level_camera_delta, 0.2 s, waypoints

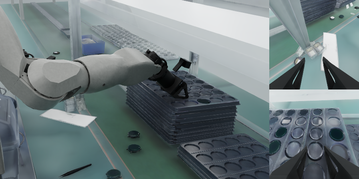R 178 479 1193, 61 70 37, 46 8 -89, 50. L -341 536 1419, 79 58 -19, -25 3 -97, 52. Camera 635, 0 36 93, 100 0 0

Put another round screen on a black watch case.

R498504498500500500499 L499527545502520502510
